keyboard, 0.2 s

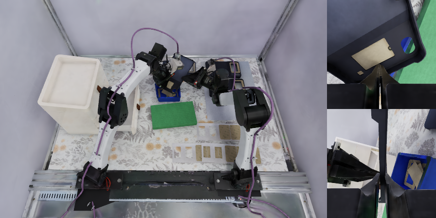R 98 815 660, -78 7 62, 29 92 26, 9. L -1 845 635, 51 84 18, 40 -5 -91, 0. Camera 951, -1 86 51, 100 1 0

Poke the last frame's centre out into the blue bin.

R> x9
